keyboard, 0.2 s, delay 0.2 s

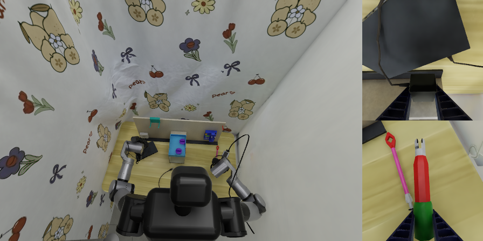R 322 1334 436, 23 88 42, 87 0 -49, 26. L -276 1347 611, 2 89 45, -100 0 6, 34. Camera 1413, 2 85 52, 100 -2 0

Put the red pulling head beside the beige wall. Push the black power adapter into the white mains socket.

R> x26 L> w3 x34
